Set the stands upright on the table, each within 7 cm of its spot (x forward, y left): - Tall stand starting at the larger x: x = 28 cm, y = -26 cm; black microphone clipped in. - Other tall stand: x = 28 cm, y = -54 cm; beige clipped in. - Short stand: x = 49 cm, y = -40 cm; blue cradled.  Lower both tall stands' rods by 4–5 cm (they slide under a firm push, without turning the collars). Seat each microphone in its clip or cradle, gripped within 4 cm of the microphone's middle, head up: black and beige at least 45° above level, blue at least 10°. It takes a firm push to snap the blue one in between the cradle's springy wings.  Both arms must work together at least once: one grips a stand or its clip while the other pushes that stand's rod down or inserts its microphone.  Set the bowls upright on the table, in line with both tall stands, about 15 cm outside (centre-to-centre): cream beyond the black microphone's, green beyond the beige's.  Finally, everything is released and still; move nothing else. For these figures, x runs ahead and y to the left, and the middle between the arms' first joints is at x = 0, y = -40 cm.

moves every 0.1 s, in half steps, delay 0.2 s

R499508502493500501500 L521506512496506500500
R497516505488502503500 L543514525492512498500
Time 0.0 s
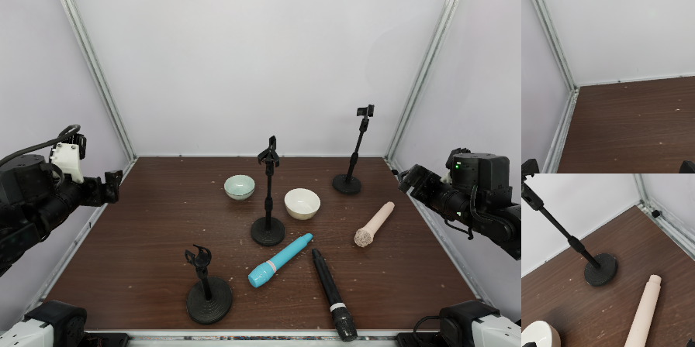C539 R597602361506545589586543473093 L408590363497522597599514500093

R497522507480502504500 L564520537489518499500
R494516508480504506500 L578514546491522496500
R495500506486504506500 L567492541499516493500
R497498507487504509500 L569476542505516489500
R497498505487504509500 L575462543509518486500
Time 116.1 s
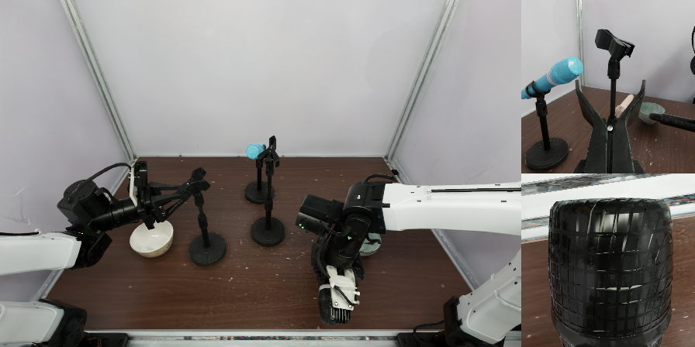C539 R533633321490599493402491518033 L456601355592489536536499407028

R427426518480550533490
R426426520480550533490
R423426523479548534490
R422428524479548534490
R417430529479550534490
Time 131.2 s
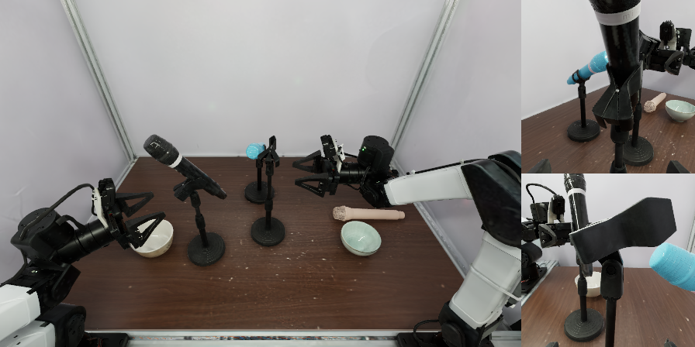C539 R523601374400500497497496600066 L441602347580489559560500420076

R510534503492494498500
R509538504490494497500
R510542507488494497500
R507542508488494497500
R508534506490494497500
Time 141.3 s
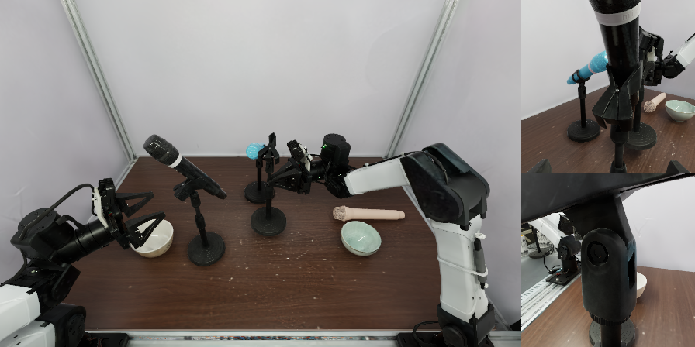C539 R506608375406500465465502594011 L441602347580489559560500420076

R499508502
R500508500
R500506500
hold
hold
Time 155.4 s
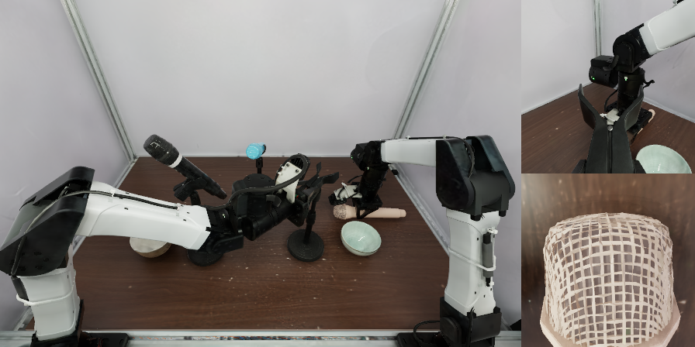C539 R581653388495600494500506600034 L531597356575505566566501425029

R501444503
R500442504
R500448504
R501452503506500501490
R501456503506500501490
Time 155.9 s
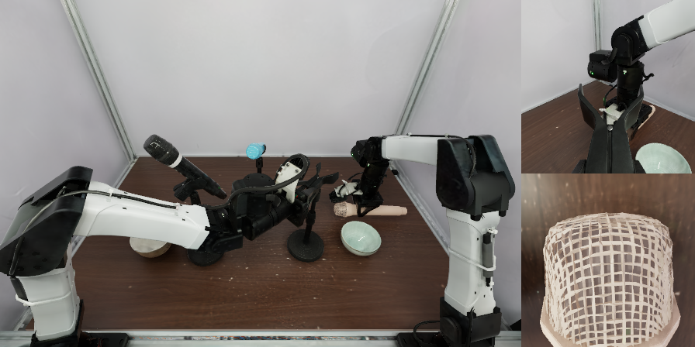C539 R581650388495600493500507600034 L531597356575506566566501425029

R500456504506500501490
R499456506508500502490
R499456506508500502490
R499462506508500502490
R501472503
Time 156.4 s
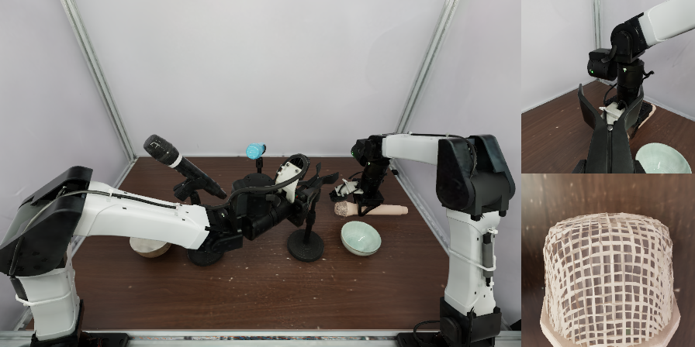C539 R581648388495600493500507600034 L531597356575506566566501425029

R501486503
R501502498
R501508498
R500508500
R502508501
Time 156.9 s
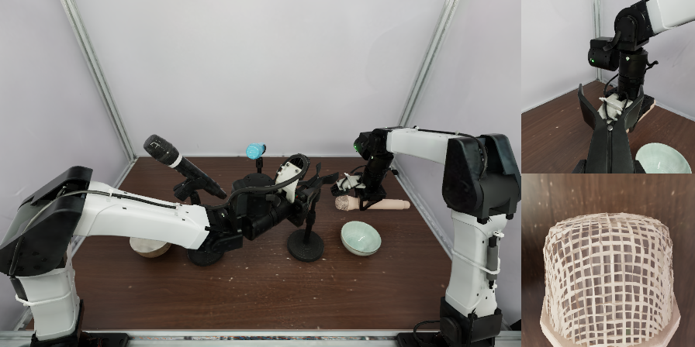C539 R581644389495600496500504600034 L531597356575506566566501425029

R500508500
R500508500
R500508500
R502506501
R500506500
R500506500
R491490500500500509490
R485472499503500517490
R471448500508500530490
R461422499511500541490
R453394500516500550490
R450376498518502555490
R444368497518500560490
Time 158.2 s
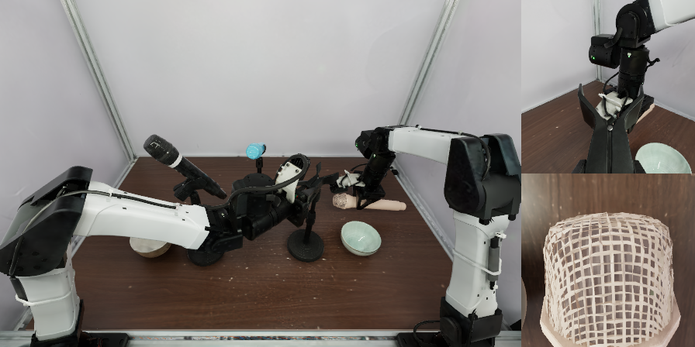C539 R578641388485599497500503600034 L531597356575506566566502425029

R440368496517498561490
R439370493516498563490
R438368490516498563490
R437364488517498566490
R435360487517498566490
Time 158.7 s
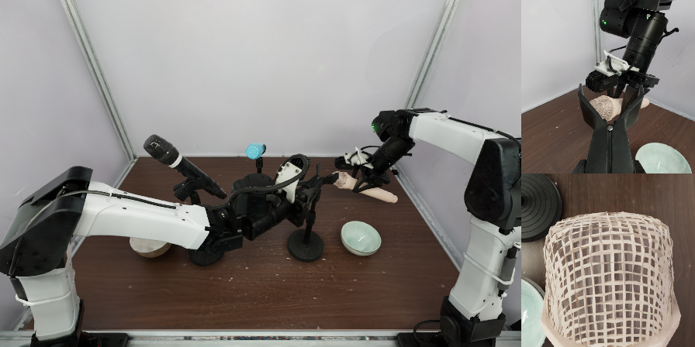C539 R571622389456590507502494600034 L531597356575506566566502425029

R433356483516498568490
R431352482518498569490
R430350480521496568490
R430350475521496568490
R430364466518492564490
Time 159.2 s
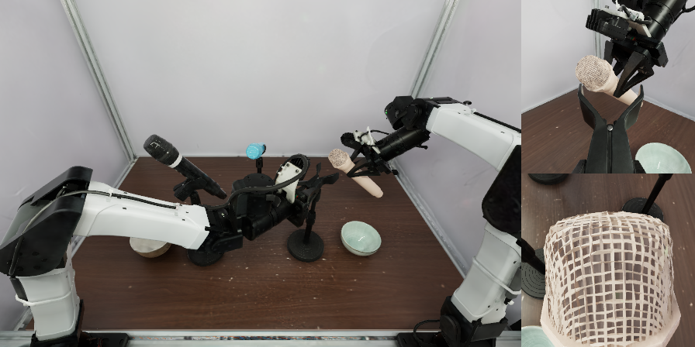C539 R561601385428569513506487599034 L531597356575506566566502425029

R433378463514490562490
R435392460514486558490
R437402456514482553490
R449416458514484545490
R458428462513484537490
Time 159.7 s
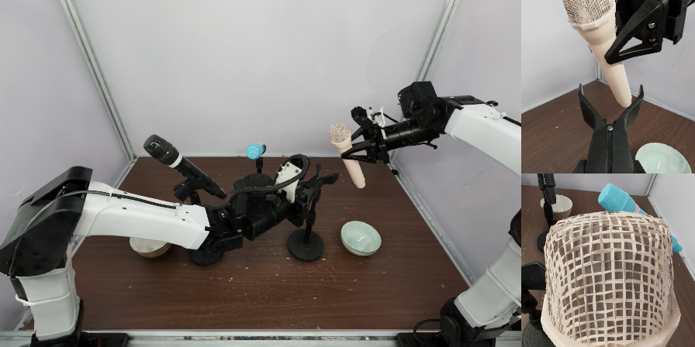C539 R552585380412544518511483598034 L531597356575506566566502425029

R468442469512486530490
R473452474512486526490
R479462479511488519490
R482466478510488516490
R482466473510488516490
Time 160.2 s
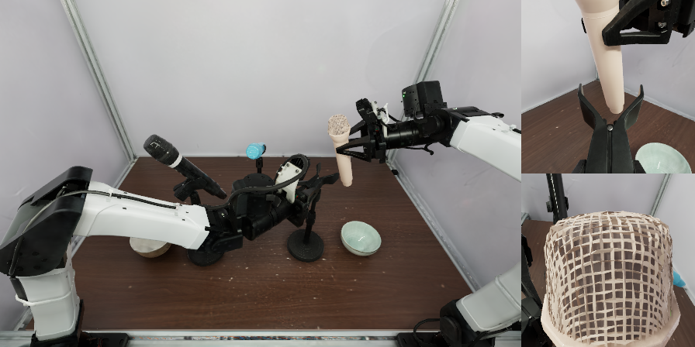C539 R547580376406531516511482598034 L531597356575506566566502425029

R482468469510488516490
R481470466510488516490
R484468473511488514490
R488470479510488511490
R490474484509490509490
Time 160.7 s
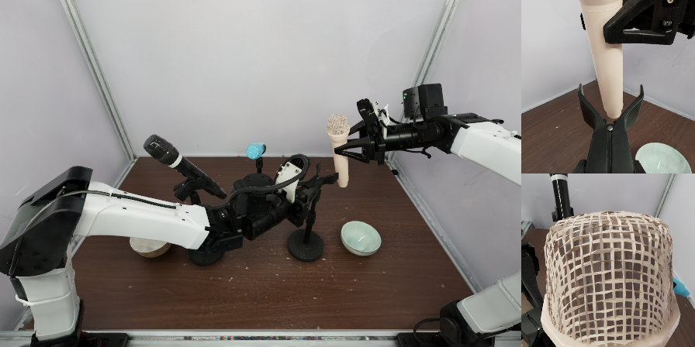C539 R546578374405527515510481598034 L531597356575506566566502425029

R492478485509490509490
R491478487509492509490
R492478485509492509490
R494482486508492506490
R494486488505494504490
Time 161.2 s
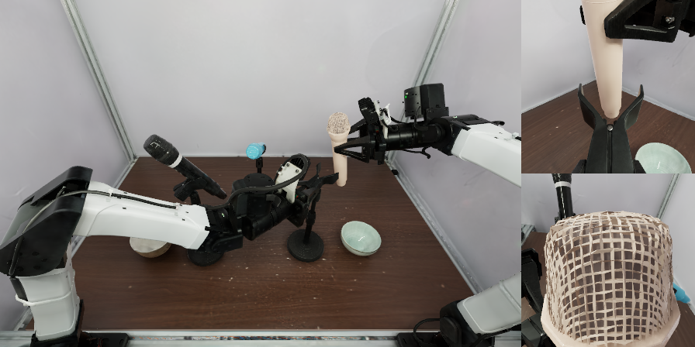C539 R545577374404524514509480598034 L531597356575506566566502425029

R496492494
hold
hold
hold
hold
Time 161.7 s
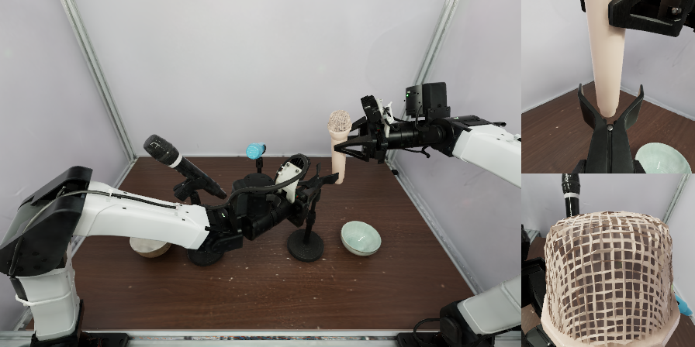C539 R544575372403522511506477597034 L531597356575506566566502425029

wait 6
R495510493
R486518482496502498490
R476522475
R474518476
R480510490
R484508497503506499490
R487508500503506499490
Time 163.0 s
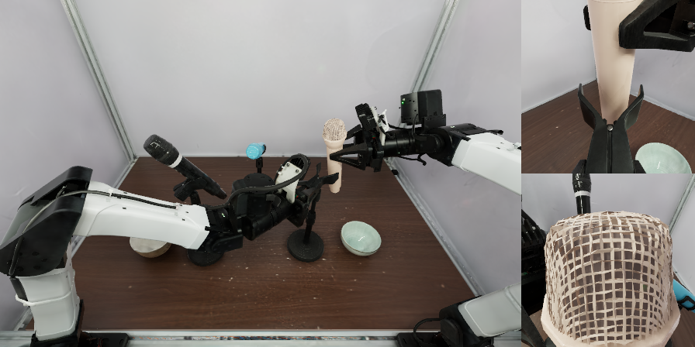C539 R540578366403522508504481598034 L531597356575506566566502425029

R485510499503506499490
R487508498504506500490
R488506501504506500490
R490506502504506500490
R488506501504506500490
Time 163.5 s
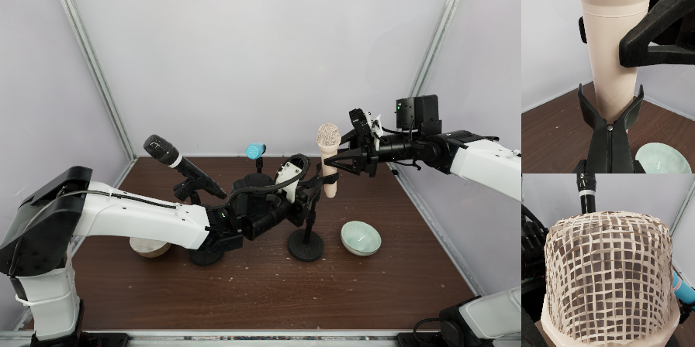C539 R537579364403523508504481598034 L531597356575506566566502425029

R490506502504506500490
R496504505504506500490
R497502505
R499502506
R499504506
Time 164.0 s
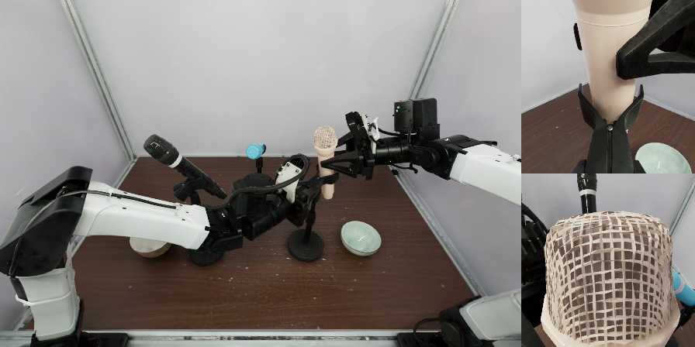C539 R536580363403523510505480598034 L531597356575506566566502425029

R499504506
R500502504
R500500504
hold
hold
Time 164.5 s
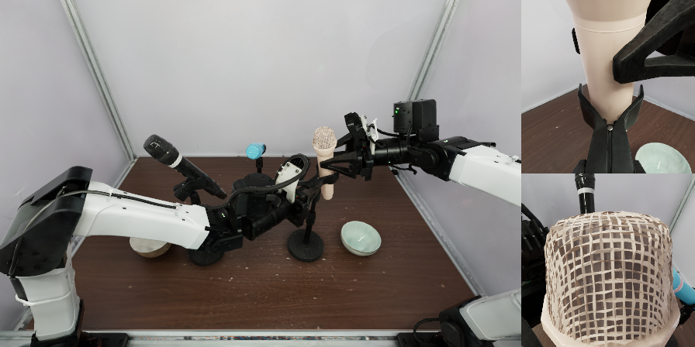C539 R535580364403523511506480598034 L531597356575506566566502425029

hold
hold
hold
L502500501500500500514
L502500501500500500507
L504500502500498500527
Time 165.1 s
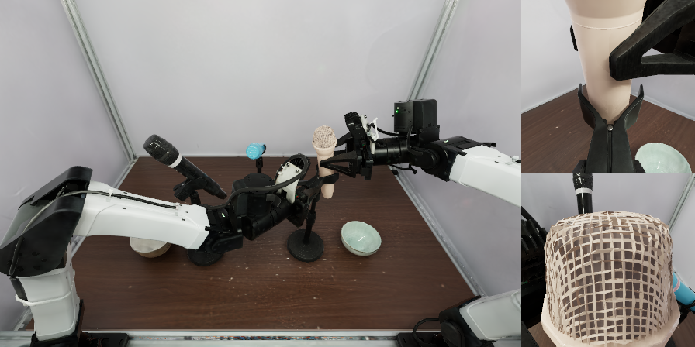C539 R535580364403523512507479597034 L531597356575506566566502425029

L505500504500498500516
L505500503500500500533
L504510502499500502522
L502516501498500504513
L502518501
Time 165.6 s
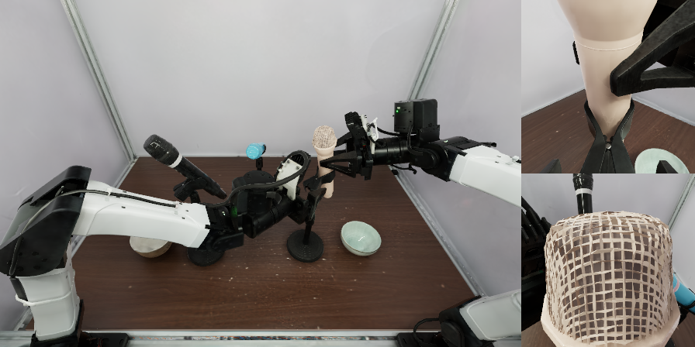C539 R535580364403522512507478597034 L531595356575504566566501425076

L502518501
L502518501
L502516501
L500512500
R500502500498500499537 L500506500
R500502500498500499537 L500504500
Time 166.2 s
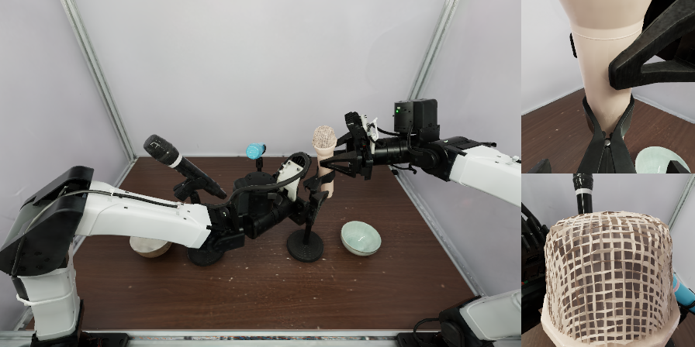C539 R535580364403522512507478597034 L532597356575505566566501425076

R500502500498500499534 L500504500
L500504500
L500504500
L500504500
L500504500
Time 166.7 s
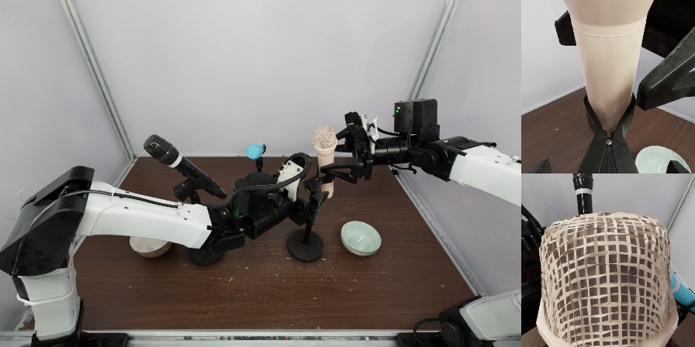C539 R535580364403523512507478597069 L532597356575505566566501425076

L486504489
L473502478
L459502465500502500500
L446486456
R526492497 L433456450505506489500
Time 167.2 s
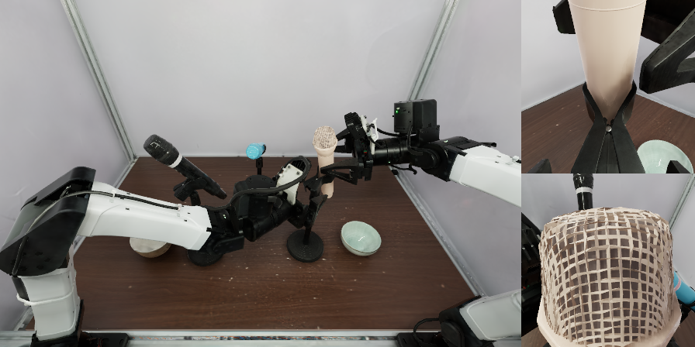C539 R535580364403523512507479598069 L530603354575510565565503425076

R550486493 L427440449508508484500
R570468483504504502500 L421444451510514483500
R581448475507510503500 L422454449510520483500
R559446470509506504500 L444462460509518486500
R535432459509512504500 L450464465511520487500
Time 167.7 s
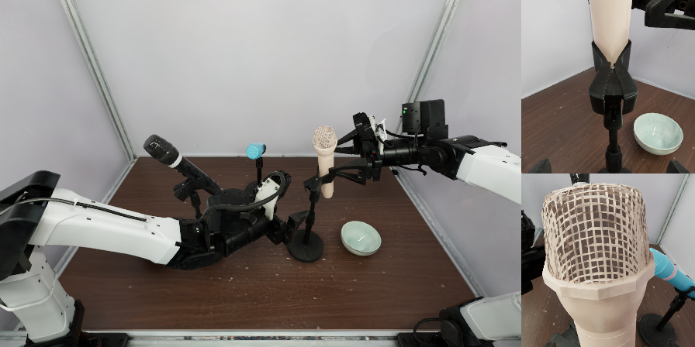C539 R544579363404524515511482598069 L517603346578510562562504422076

R516428457507518503500 L452464466511520486500
R512426457505526503500 L443476466511520487500
R501420456505534504500 L438476468511520487500
R489420459502536505500 L437470470511522486500
R484432468497536505500 L441472470511522486500
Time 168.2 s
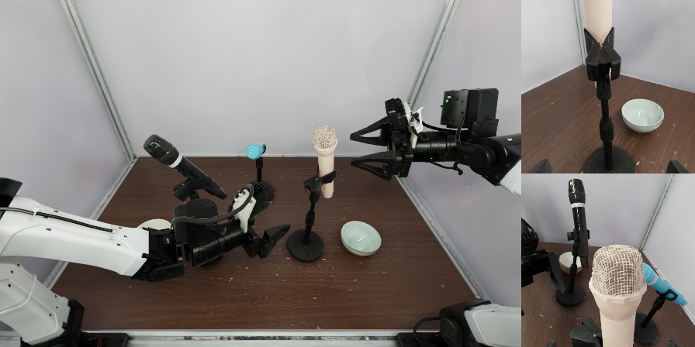C539 R548566353405520526520474594069 L507605339584509553553505415076

R473440478497540507494 L432480465513524486492
R465450485497542507494 L428488461513526486492
R474468499496538505495 L442486468512522488494
R472472507497542505500 L440486467512524488500
R468474511498546508500 L438486463513526486500
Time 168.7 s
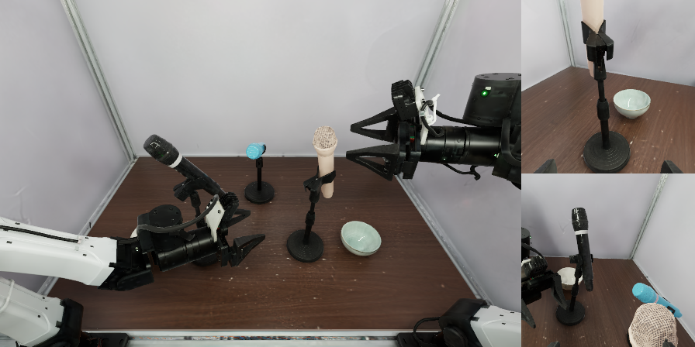C539 R538556340408518534529474592064 L494608334590507543543506410069

R474476512501538507500 L447492468510520489500
R464480511502538510500 L445494467510522489493
R460480523505544513500 L448494466511524490493
R458478518506540516500 L447502472511520492495
R448488515505538518500 L447500472511520492500
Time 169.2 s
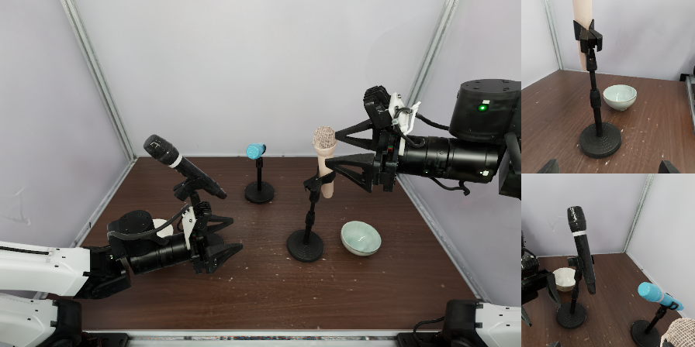C539 R531557337413521545540475588064 L485609331594504535534507406064

R450500529504544520500 L453496473509522491500
R440516529502544519500 L448500475508520493500
R433532523501542516500 L447502477507520495500
R438536528502542519500 L450504474506520496500
R445534531503542521500 L451514477503522499500
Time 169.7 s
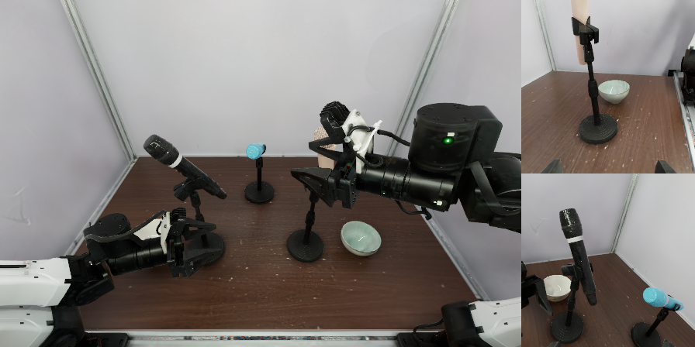C539 R515563333421520558552474581064 L474610329596500527527508404061

R466516528502534523500 L467520477500518504500
R467518526502532523500 L467524480497518505500
R466522526501532525500 L467522482497516505500
R452538521500532522500 L459524489496516505500
R462536519500528518500 L468524489496512505500
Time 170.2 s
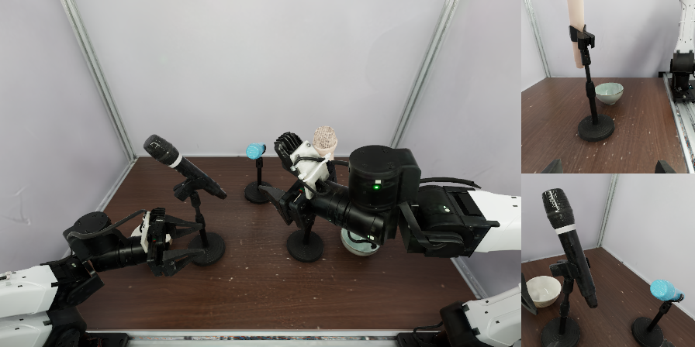C539 R505571335430516569565475572064 L466610329598498521521510403061

R465540518500528518500 L470524488496514505500
R468536520500528522500 L468526489494514504500
R459546520500530522500 L460526496494512504500
R468542516500524518500 L468524493495510502500
R470544517500526518500 L473524491495512502500
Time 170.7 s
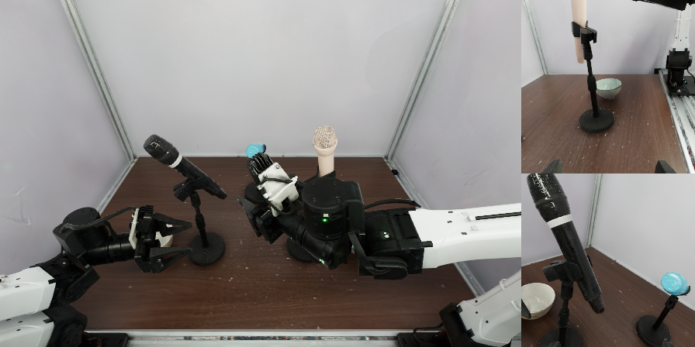C539 R496581337437515576573477565064 L460611331598499519519508402061

R472536517502526523500 L471524495495512502500
R463546518502528523500 L462520506496508500500
R471536515501524521500 L471512501498508499500
R471530515502524523500 L476508499501510498500
R470518517502526528500 L479506501503510499500
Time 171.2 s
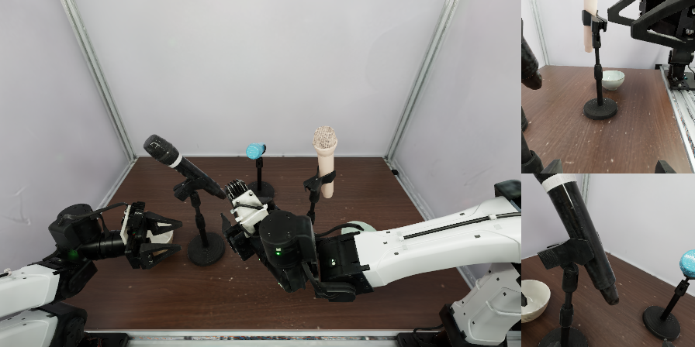C539 R487599338446515583580477556064 L452615335598501519519503402061

R460524519503528530500 L473506514501506498500
R469524514501524525500 L480500510505504498500
R474534512502524523500 L485494513508506497500
R474532512503524526500 L488488516511506496500
R464540514504526529500 L486490524508504497500
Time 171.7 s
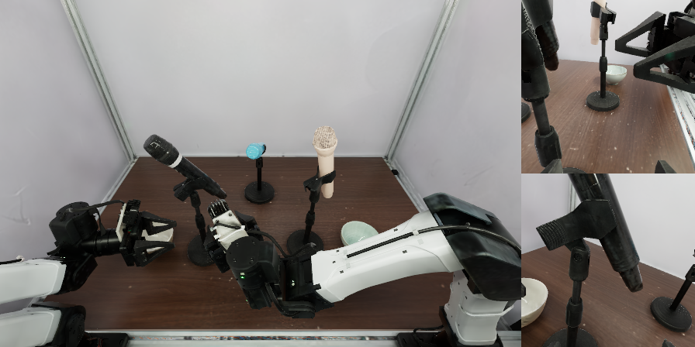C539 R480608340453512588585480548064 L449618338598502518518498402061

R476530513503522521500 L490488517508504497500
R479538512501522521500 L493486519508504497500
R480536515502524523500 L494488522506502496500
R473534514503524526500 L493490528
R473556514503524521500 L494490531
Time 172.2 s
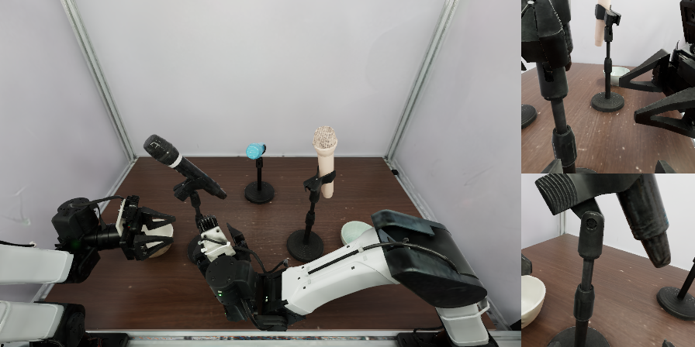C539 R472619341462507592591485539064 L447618343598500518518499402061

R481558513503524517500 L497488530505502498500
R484540510502522519500 L498488523
R489532510502520519500 L499492521
R493524510503518517500 L498494519
R494522508503516517500 L498494519501500498500
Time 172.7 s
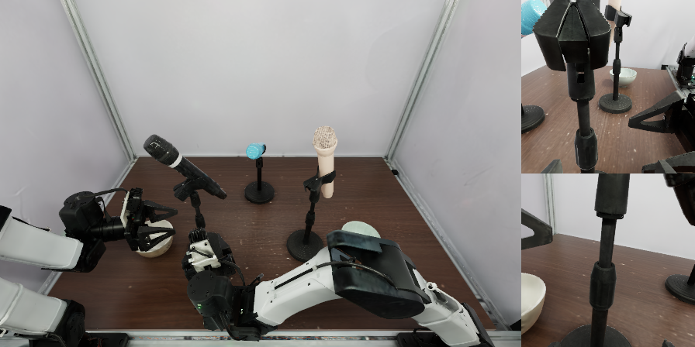C539 R466632343470505595595489531064 L447618349598499518518499402061

R497522507502514514500 L499496515
R501520507502514510500 L498494513
R501514507502512510500 L498492513
R501514507502512510500 L500492513
R503516508501512507500 L500494513
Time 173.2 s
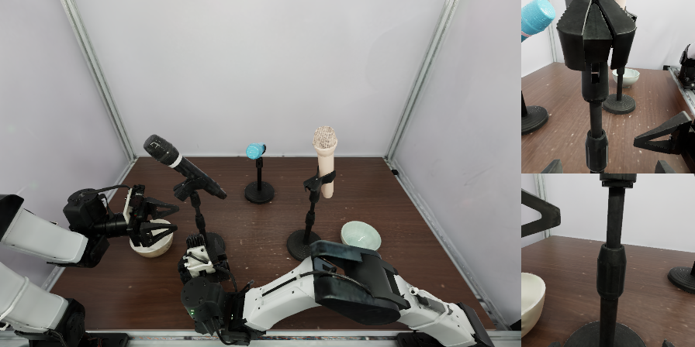C539 R463636344474502596596494526064 L447618351598499518518499402061

R503518508501512507500 L500496513
R505516507502512505500 L499496511
R505510507502510505500 L499496506
R508506506500508504500 L500494504
R508502506500508504500 L501496503
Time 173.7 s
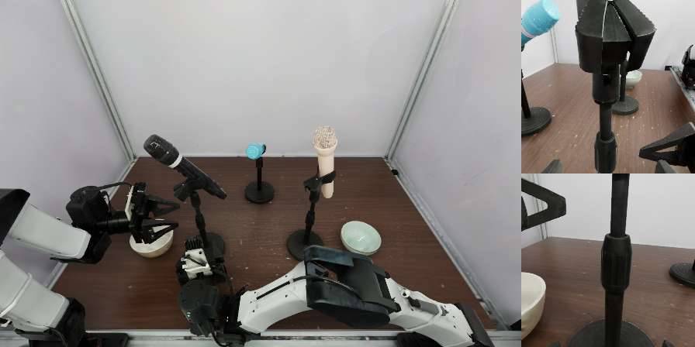C539 R462638344476501597597496524064 L447618353598499518518499402061

R508500506501508503500 L499496502
R508500506501508503500 L498496504
R509502504501506503500 L498496504
R507506503 L499496502
R505506503
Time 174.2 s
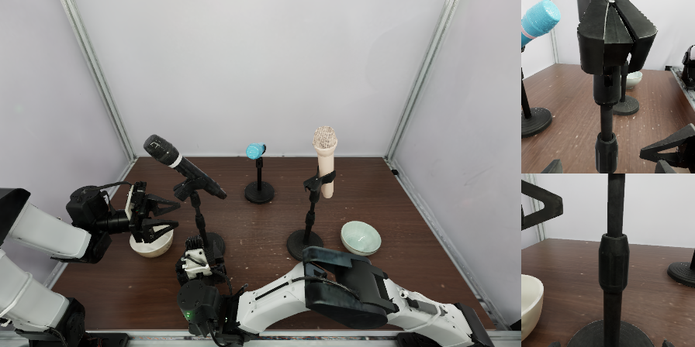C539 R462638345478501598598497522064 L447618354598499518518500402061

R503504504
hold
hold
hold
R494498522 L522500504
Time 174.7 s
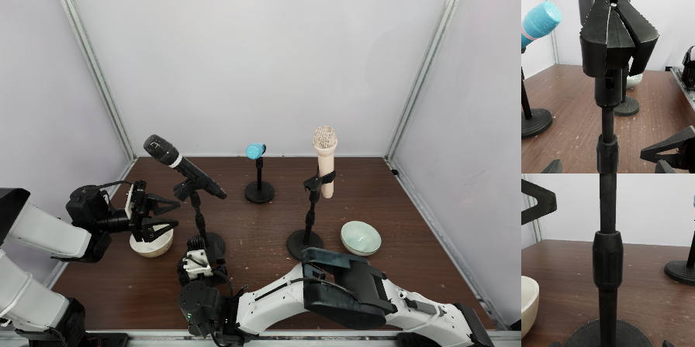C539 R463639345479500598598498521064 L447618354598499518518500402061

R492498545 L544500510
R487498558 L560500513
R486498571 L564502515
R487500565 L551502518499492497500
R484504552499496493500 L541500520501492498500
